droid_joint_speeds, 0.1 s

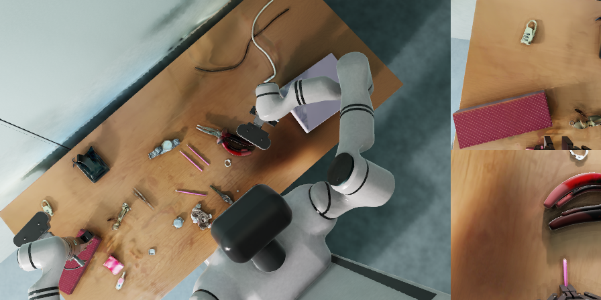R joints 36 79 -144 -94 -122 -70 127, 263 -272 8, 2 -6 -100, 95 31 0, 3. L joints -35 -59 123 86 97 80 -214, 312 355 128, 1 0 -100, 11 -99 0, 18. Camera 114 11 1419, 11 -9 -99, -66 -75 0

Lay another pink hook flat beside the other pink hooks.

[0.10, -0.18, 0.12, -0.32, 0.16, -0.24, 0.15, 1.00, 0.00, 0.00, 0.00, 0.00, 0.00, 0.00, 0.00, 0.70]
